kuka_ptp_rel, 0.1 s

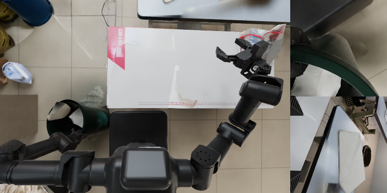R joints -25 -49 -15 -106 -17 72 51, 584 -442 1001, 73 32 -60, 40 -92 0, 108. L joints 9 93 -71 -120 -112 -18 -24, 6 434 574, 0 -3 -100, 50 87 -2, 23. Camera 296 21 1754, 0 -6 -100, 1 -100 6

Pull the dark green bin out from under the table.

L: PTP_REL {A1 1.32, A2 -0.30, A3 -1.27, A4 0.02, A5 -1.37, A6 1.66, A7 -1.40}
L: GRIP(0.0)
